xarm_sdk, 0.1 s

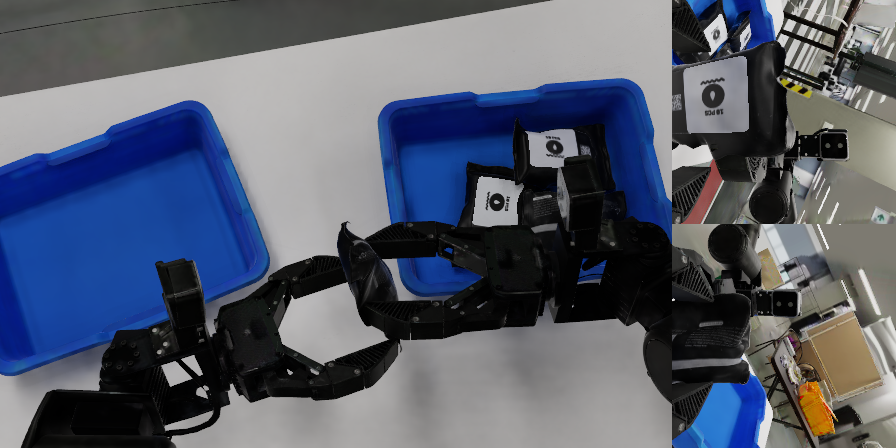R 384 3 208, 18 98 -7, 89 -19 -41, 69. L 366 -13 178, 16 -99 -7, -90 -17 41, 96. Camera 210 65 921, 31 -6 -95, -19 -98 0
right.set_servo_cartesian([383.9, 3.4, 208.4, -99.7, -65.3, -1.3])
right.set_gripper_position(568)
left.set_servo_cartesian([365.6, -13.4, 177.6, 100.0, -65.3, -0.2])
left.set_gripper_position(784)

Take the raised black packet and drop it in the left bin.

right.set_servo_cartesian([383.4, 3.7, 208.5, -99.8, -65.3, -1.2])
right.set_gripper_position(242)
left.set_servo_cartesian([368.5, -29.0, 176.1, 100.4, -65.4, -0.4])
left.set_gripper_position(453)
